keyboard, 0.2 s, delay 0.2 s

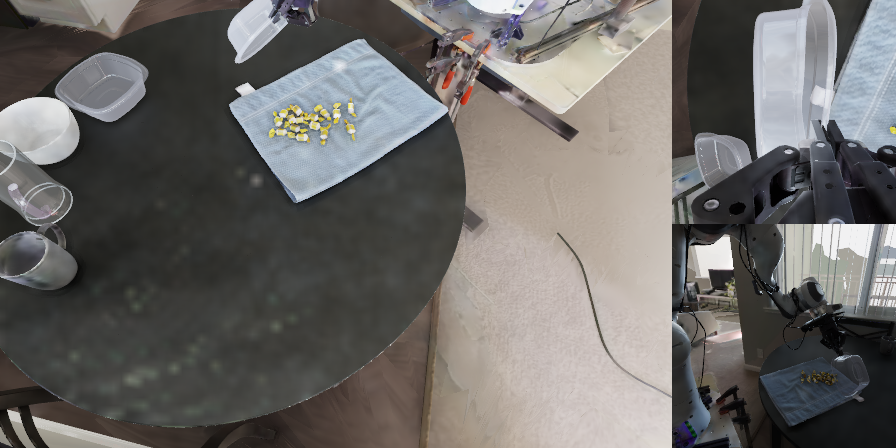R -116 474 695, -47 81 34, 64 58 -51, 6. Camera 695, 0 89 45, 100 0 0

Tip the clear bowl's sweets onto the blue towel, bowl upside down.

> a5 f17 w16 i3 q1 j5 x6
